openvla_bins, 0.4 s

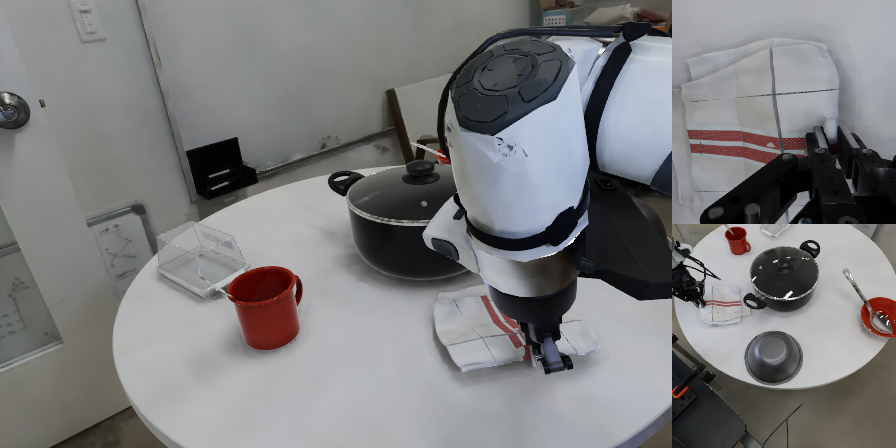R 221 139 501, 35 67 66, 4 69 -72, 10. Camera 398, -12 -90 -42

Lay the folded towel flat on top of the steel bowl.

123 77 137 201 119 123 0
